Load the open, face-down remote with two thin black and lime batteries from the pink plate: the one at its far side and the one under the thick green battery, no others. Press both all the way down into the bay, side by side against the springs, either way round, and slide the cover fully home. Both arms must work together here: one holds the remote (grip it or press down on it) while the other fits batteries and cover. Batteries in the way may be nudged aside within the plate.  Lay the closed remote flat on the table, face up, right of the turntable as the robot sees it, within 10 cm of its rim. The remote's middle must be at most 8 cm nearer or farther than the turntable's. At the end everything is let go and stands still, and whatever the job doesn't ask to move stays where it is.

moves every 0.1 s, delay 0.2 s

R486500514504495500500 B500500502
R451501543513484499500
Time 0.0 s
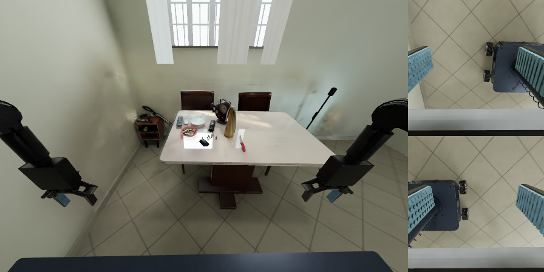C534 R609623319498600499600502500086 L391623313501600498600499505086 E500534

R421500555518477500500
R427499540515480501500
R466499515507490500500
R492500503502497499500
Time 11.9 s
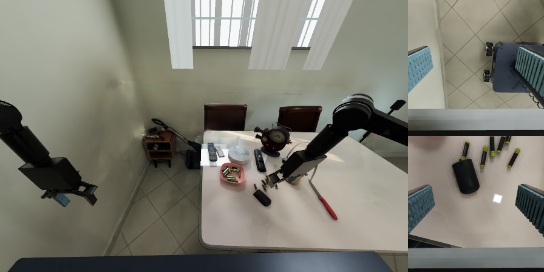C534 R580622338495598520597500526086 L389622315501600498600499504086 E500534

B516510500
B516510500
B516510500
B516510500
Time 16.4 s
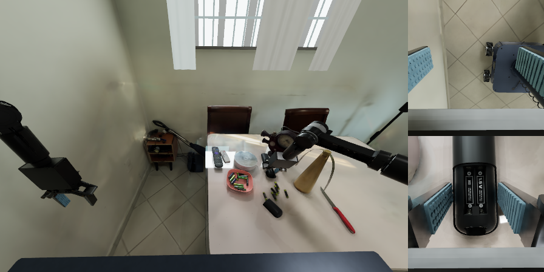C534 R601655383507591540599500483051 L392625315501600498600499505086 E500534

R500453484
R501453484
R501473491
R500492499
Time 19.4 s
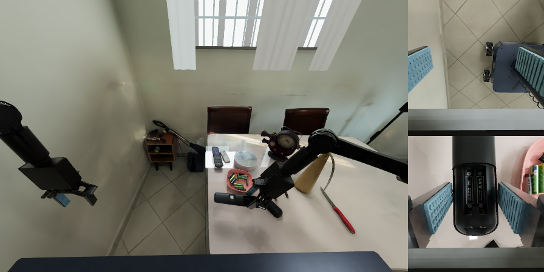C534 R552642329461592504513501599051 L392625315501600498600499505086 E500534

R498499498
hold
hold
hold
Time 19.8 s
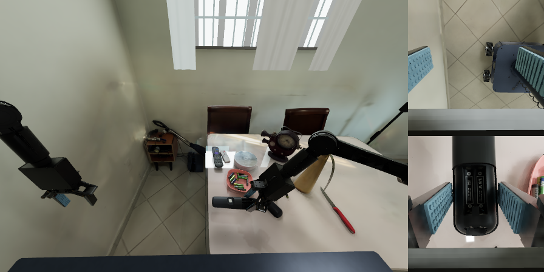C534 R550642327460592503507500600051 L392625315501600498600499505086 E500534

hold
R500513500
R500537501
R499541499
R499521497
R500505498
hold
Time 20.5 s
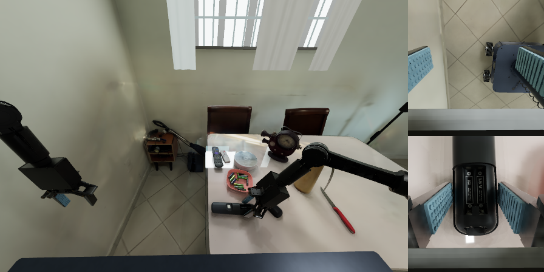C534 R550654327460592503507500600051 L392625315501600498600499505086 E500534

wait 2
R500501500
R500502500
R500502500
R500503500
R500503500
R500502500
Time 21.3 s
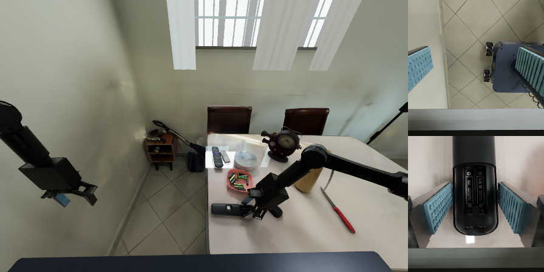C534 R549655326460591503507500600051 L392625315501600498600499505086 E500534

R500502500
R500503500
R500503500
R500502500
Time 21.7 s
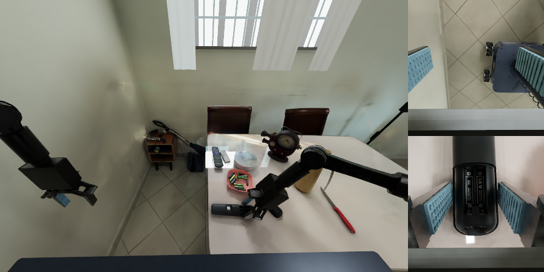C534 R550656327460591503507500600051 L392625315501600498600499505086 E500534

R500502500
R500503500
R500503500
R500502500
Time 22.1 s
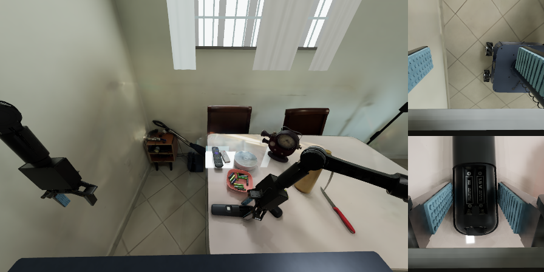C534 R550657327460591503507500600051 L392625315501600498600499505086 E500534

R500500500
hold
hold
hold
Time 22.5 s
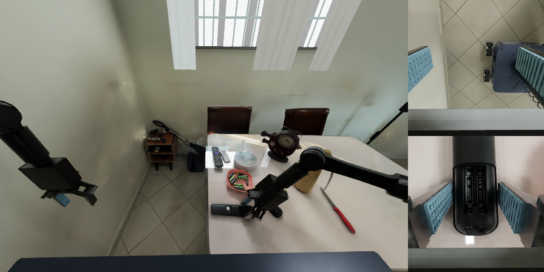C534 R549658327459591503507500600051 L392625315501600498600499505086 E500534

R500500500500500500520
R500500500500500500520
R500500500500500500517
R500500500500500500505
hold
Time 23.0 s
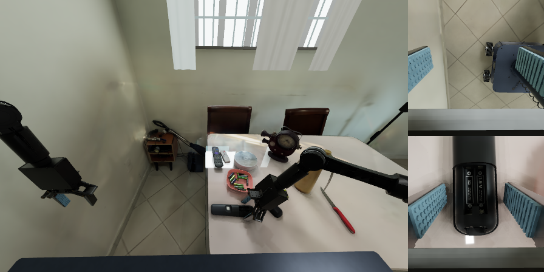C534 R549658327459591503507500600067 L392625315501600498600499505086 E500534

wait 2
R501477500
R502453500
R500444501
R499444501
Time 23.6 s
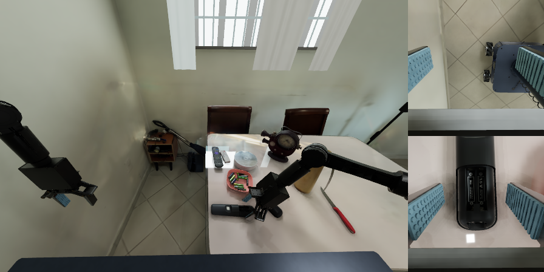C534 R550652327460592502507501600069 L392625315501600498600499505086 E500534

R499469501
R499492500
hold
hold
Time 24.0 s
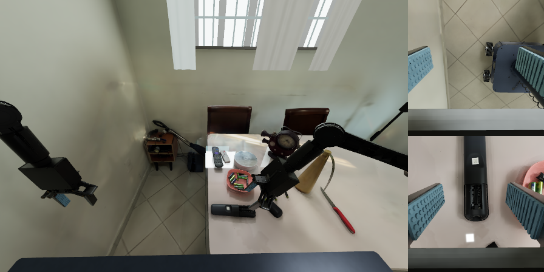C534 R549634327459591503507500600069 L392625315501600498600499505086 E500534

R500500501
R501501503499502499500
R502503505499505498500
R503505508499507498500
R504506510498509497500
R505507513497511496500
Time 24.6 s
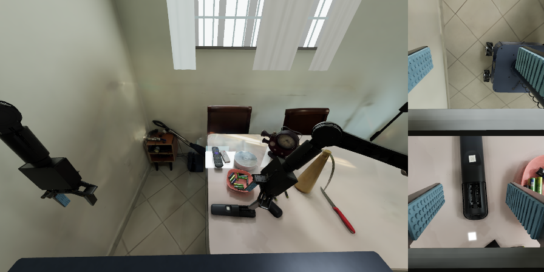C534 R550635328461592504512501599069 L392625315501600498600499505086 E500534

R505508515497513496500
R506508516497515496500
R506508518498516496500
R505509520498517496500
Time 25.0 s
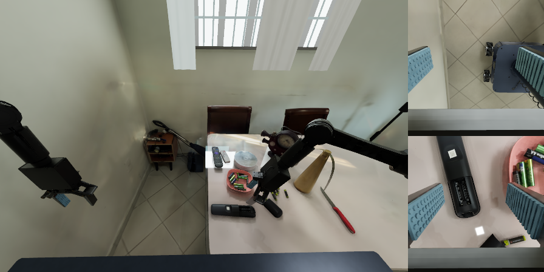C534 R552638334467594507532504595069 L392625315501600498600499505086 E500534

R505509521498518495500
R505509522499520495500
R505508523500521496500
R504507523500521496500
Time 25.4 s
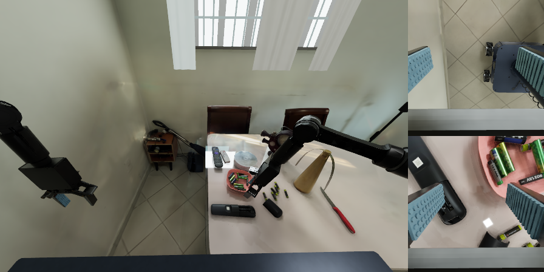C534 R555642343477597512558504581069 L392625315501600498600499505086 E500534

R504507524501521496500
R503506524502522497500
R502505524502522498500
R502504524503521498500
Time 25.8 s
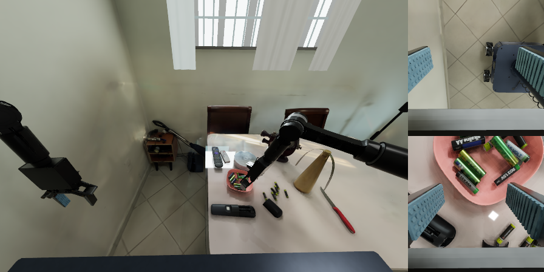C534 R557645353487597519582500557069 L392625315501600498600499505086 E500534

R501503523504521498500
R499503522504521499500
R498502521505520499500
R498501519505519499500
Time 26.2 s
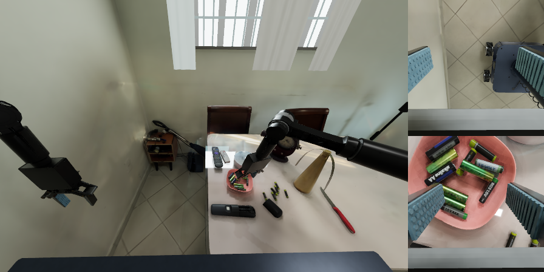C534 R558647364497597526597496525069 L392625315501600498600499505086 E500534

R498500518505518500500
R498499517506517501500
R497498515506515501500
R498499513505513501500
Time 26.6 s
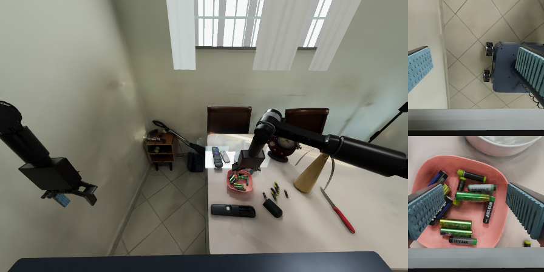C534 R557647372506594533600496494069 L392625315501600498600499505086 E500534

R498499512504512501500
R498498510504510501500
R498499507503507501500
R498499505502505501500
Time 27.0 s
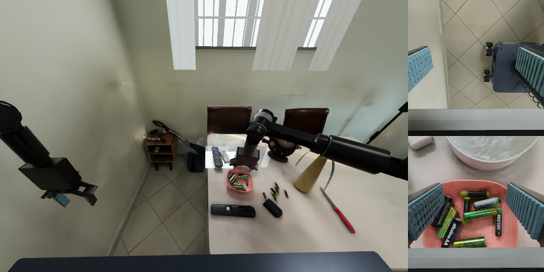C534 R556646378512592538596499474069 L392625315501600498600499505086 E500534

R499499503501503500500
hold
hold
hold
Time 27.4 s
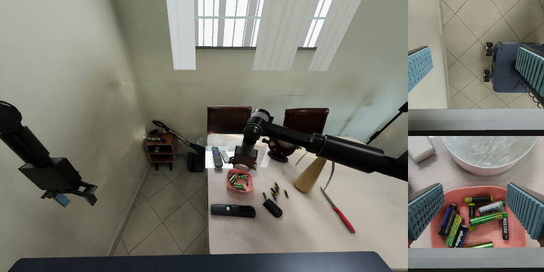C534 R556646379513591539594500467069 L392625315501600498600499505086 E500534

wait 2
R499502500500500500460
R498504499500500500460
R498504499500500500460
R498503499500500500477
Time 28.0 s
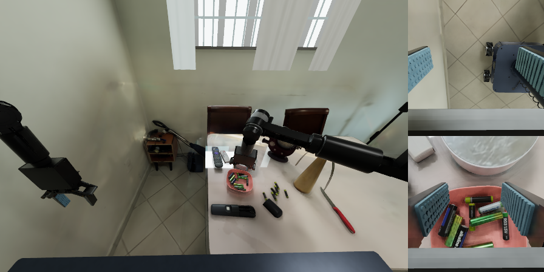C534 R556646379514591539594500467049 L392625315501600498600499505086 E500534

R498503499
R499503499
R499503499
R499502499
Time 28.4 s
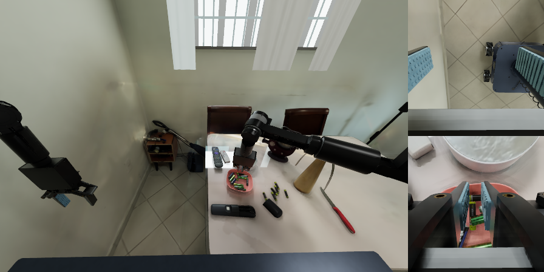C534 R555648379514591539594500467014 L392625315501600498600499505086 E500534

R499502499
R498502500
R498502500
R499502499
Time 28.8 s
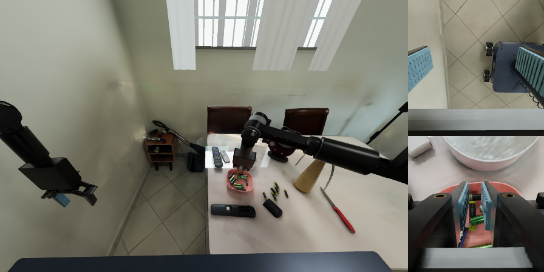C534 R555649379514591539594500467014 L392625315501600498600499505086 E500534

R499502499
R499502499
R499502499
R499502500500499500500
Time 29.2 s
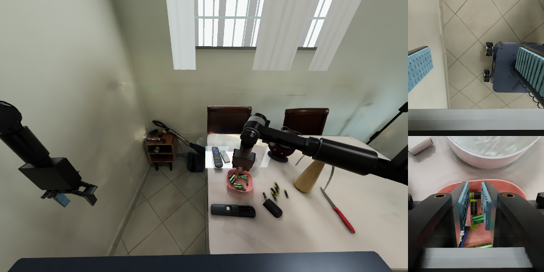C534 R554650378514591539594500467014 L392625315501600498600499505086 E500534

R499502500
hold
hold
hold
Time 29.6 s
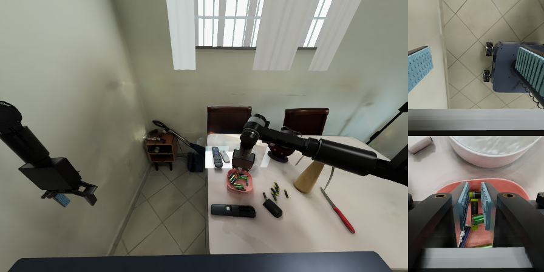C534 R554650378514591539594500467014 L392625315501600498600499505086 E500534

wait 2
R500501500
R500502499
R500503499
R500503500
R500502500
R501502499
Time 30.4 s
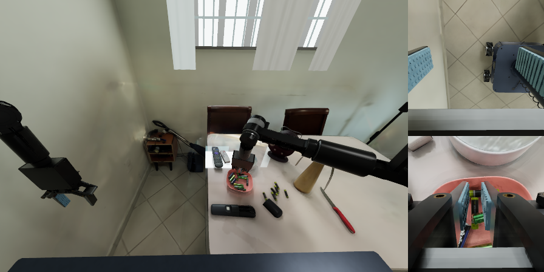C534 R554651378514591539595500468014 L392625315501600498600499505086 E500534

R501503499
hold
R500501500
R500502499
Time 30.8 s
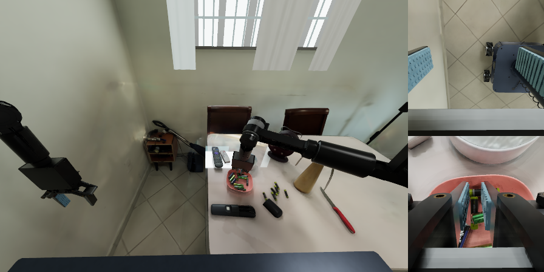C534 R554652378514591539595500468014 L392625315501600498600499505086 E500534

R500502499
R499502499
R500502499
R500502499
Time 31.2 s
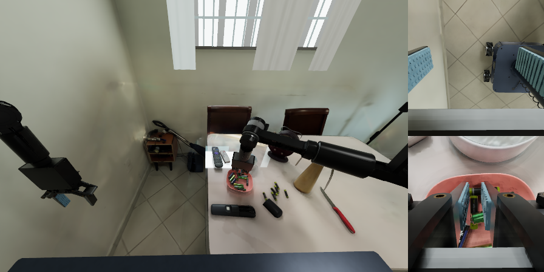C534 R554653378514591539595500468014 L392625315501600498600499505086 E500534

R500502499
hold
R500501499
R500501498
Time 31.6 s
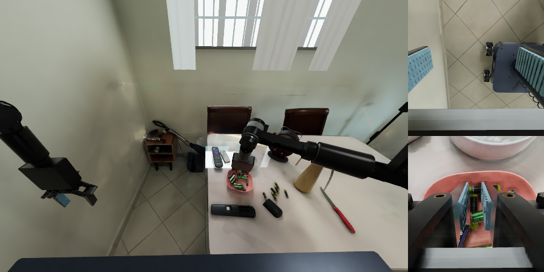C534 R554654377514591539595500468014 L392625315501600498600499505086 E500534

R499501498
R500501498
R500501498
R500501498
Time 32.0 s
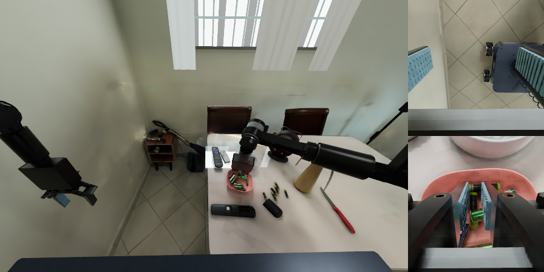C534 R554654377514591539595500468014 L392625315501600498600499505086 E500534

R500501497
R500500497
R500500498
R500501498
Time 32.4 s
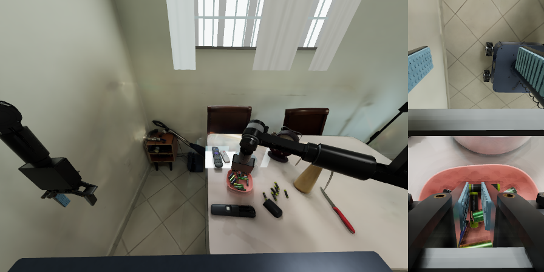C534 R554655376513591540595500468014 L392625315501600498600499505086 E500534

R499501498499500501500
R499501498498499501500
R499500498497500501500
R499500498
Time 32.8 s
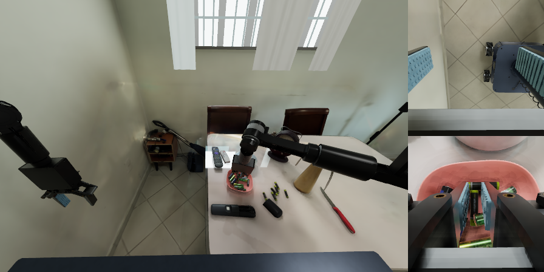C534 R553655374513591539595500468014 L392625315501600498600499505086 E500534

R498501498498500501500
R498501498497499501500
R499500498497500501500
R499500498497500501500
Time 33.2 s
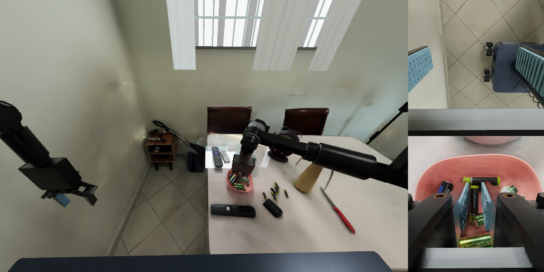C534 R553656374512593535595500468014 L392625315501600498600499505086 E500534

R499501498492500503500
R499502499487500505500
R499501500486501505500
R499501500487501504500
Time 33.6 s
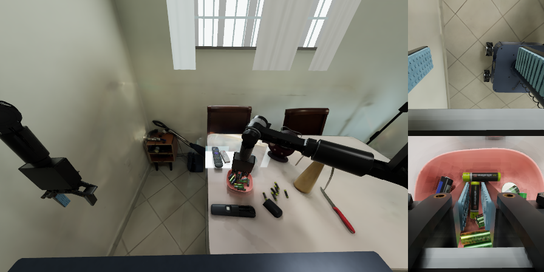C534 R553656373508596526595500469014 L392625315501600498600499505086 E500534

R499500500491500503500
R499500501491500503500
R499501501490500504500
R500501501492501503500
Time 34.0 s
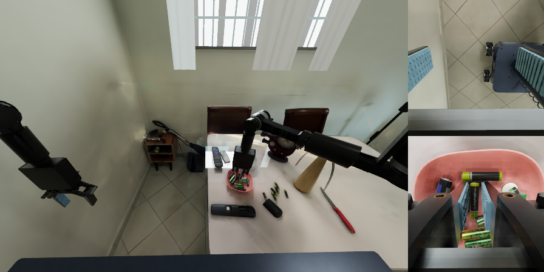C534 R553657373503600508595500468014 L392625315501600498600499505086 E500534

R499500499497501501500
hold
hold
hold
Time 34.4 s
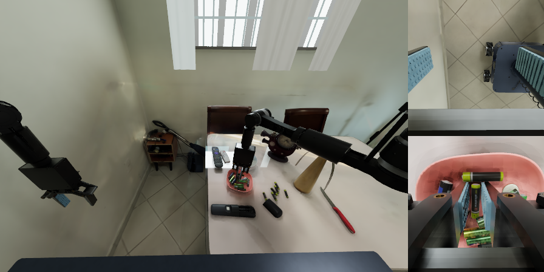C534 R552657373500600500595500468014 L392626315501600498600499505086 E500534

hold
hold
R500500500500500500495
R500500501500500500495
R500500500500500500495
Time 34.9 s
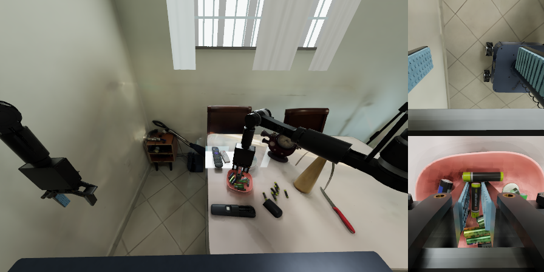C534 R552657373500600500595500468014 L392625315501600498600499505086 E500534

R500500500500500500495
R500500500500500500495
hold
hold
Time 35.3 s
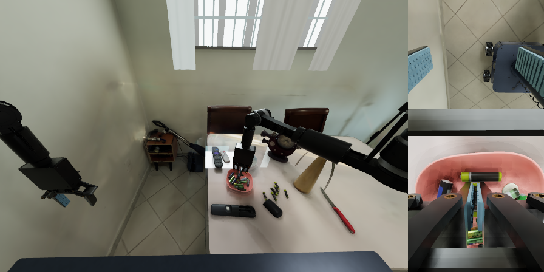C534 R552657373500600500595500468002 L392626315501600498600499505086 E500534

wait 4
R500486501
R500472501
R500458501
R500448501
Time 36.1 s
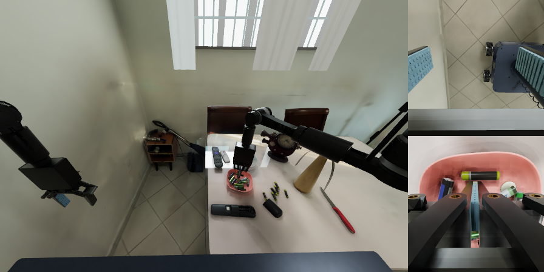C534 R552653373500600500595500468000 L392626315501600498600499505086 E500534

R500468501
R500492501
hold
hold
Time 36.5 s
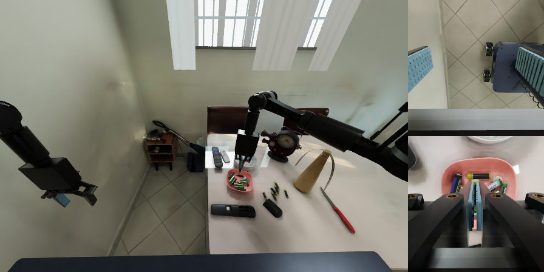C534 R553637374500600500595500468001 L392626315501600498600499505086 E500534

hold
hold
hold
hold
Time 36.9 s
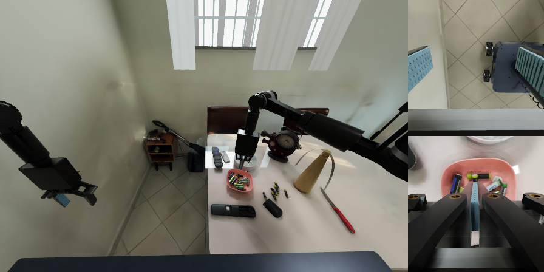C534 R553637374500600500595500468000 L392626315501600498600499505086 E500534

hold
R501505500503499499519
R501509500506497498519
R501510499507496498516
R502508500506497499500
R502507500504498499500
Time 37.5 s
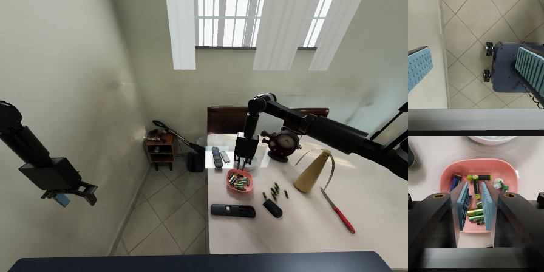C534 R552640373501600506596500471016 L392626315501600498600499505086 E500534

R501507499504498499500
R501507499504498499500
R501506499504498499500
R500506499504499499500
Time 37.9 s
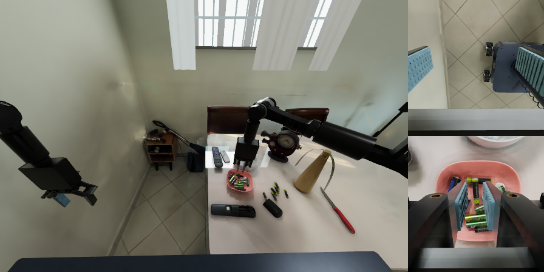C534 R553643373503599513597501474018 L392625315501600498600499505086 E500534

R500505500503499499500
R501503500502499499500
R501503499502499499500
R500504499503499499500
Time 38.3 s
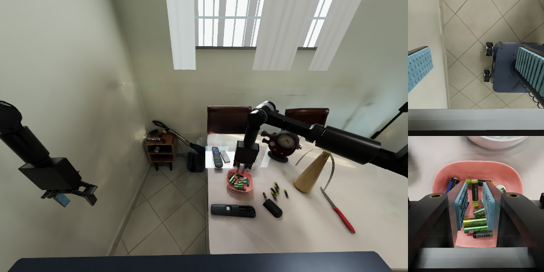C534 R553645373504598518597501476018 L392625315501600498600499505086 E500534

R500503500
R500503500502499500500
R500503500
R501502500501499499500
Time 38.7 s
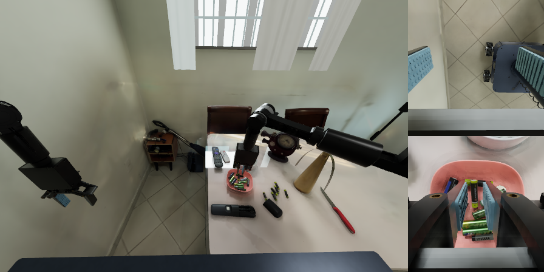C534 R553647373504598522597501477018 L392625315501600498600499505086 E500534

R501502500502499499500
R500502499
R500503500501499500500
R500503500502499499500
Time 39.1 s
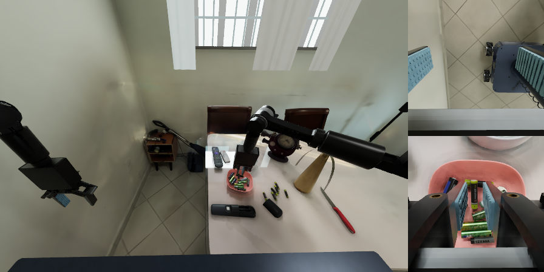C534 R553648373505597524598500479018 L392625315501600498600499505086 E500534

R501502499
R500502499501499500500
R500502500502499500500
R500502500
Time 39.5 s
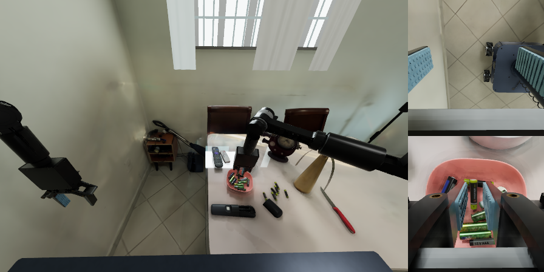C534 R553649372505596526598500480018 L392625315501600498600499505086 E500534

R500502500501500499500
hold
hold
hold
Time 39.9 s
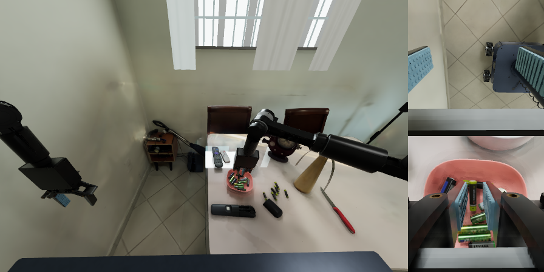C534 R554650373506596528598500480018 L392625315501600498600499505086 E500534

hold
R500501500
R499502500
R499502500
R499502500
R499502500
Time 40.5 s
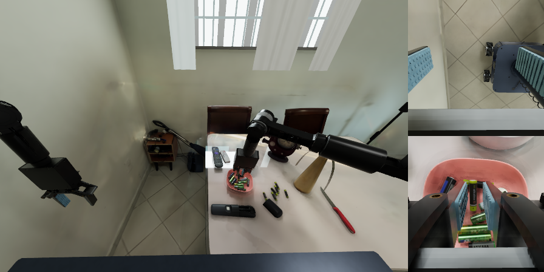C534 R553650373506596528598500480018 L392625315501600498600499505086 E500534

R498502500
R498503500500501500500
R499503500
R499502500
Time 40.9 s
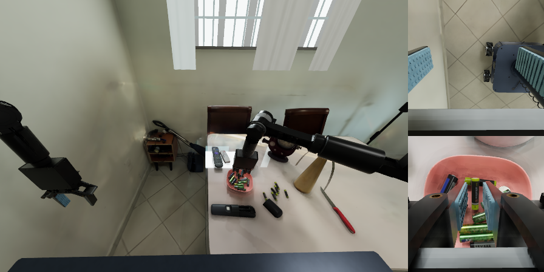C534 R552651372506596528598500480018 L392625315501600498600499505086 E500534

R499502500
hold
R500501500
R500502501
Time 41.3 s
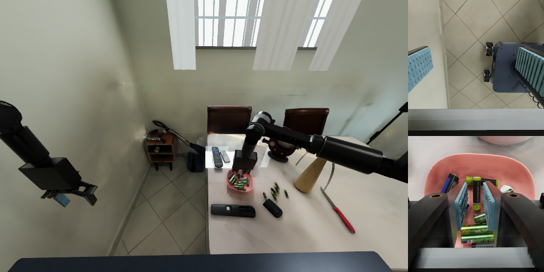C534 R552652372506596528598500480018 L392625315501600498600499505086 E500534

R500503501
R500502500
R500502501
R500502501
